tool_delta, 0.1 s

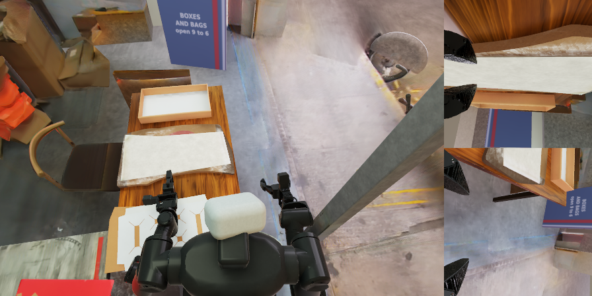R 249 1251 608, -12 56 82, 99 -2 16, 92. L -314 1307 660, -12 37 92, -5 -93 36, 30. Camera 1376, -1 84 54, 100 1 0

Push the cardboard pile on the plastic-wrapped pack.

L502505490498500500499
